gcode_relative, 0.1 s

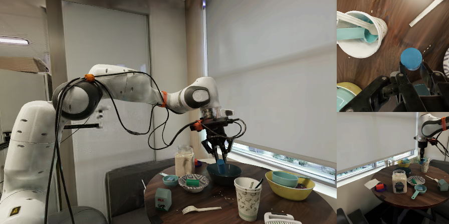R 651 -71 176, 9 -16 -98, -45 88 -19, 28. Camera 167 -568 416, 45 89 -5, 89 -45 -4

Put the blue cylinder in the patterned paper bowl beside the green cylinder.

G91 G1 X-3.1 Y10.5 Z-4.4 A-1.5 B1.1 C2.5 S0.0
